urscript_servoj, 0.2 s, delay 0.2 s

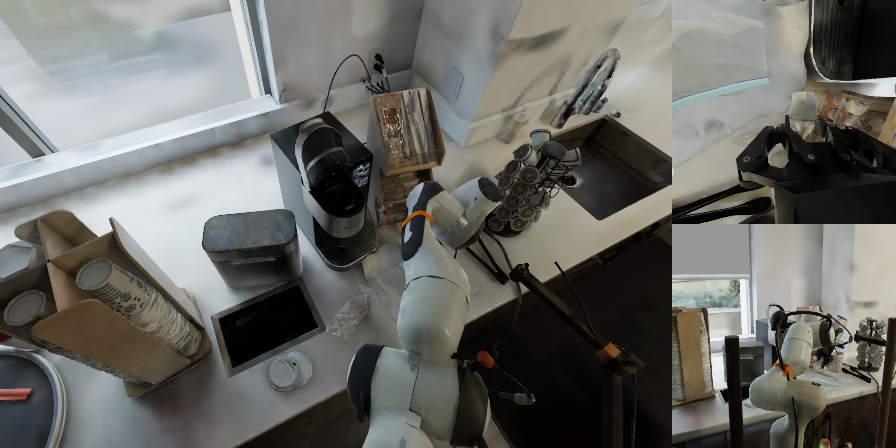R joints -41 52 -13 -58 36 114 22, 597 -549 67, 35 15 -92, 93 7 37, 50. Camera 197 -61 958, 51 -27 -82, -47 -89 0
servoj([-0.7202, 0.9075, -0.2286, -1.0167, 0.6236, 1.9816, 0.3760])
rq_move(111)

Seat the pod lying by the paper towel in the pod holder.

servoj([-0.4533, 0.4732, -0.3607, -1.6331, 0.4238, 2.3704, 0.2978])
rq_move(146)
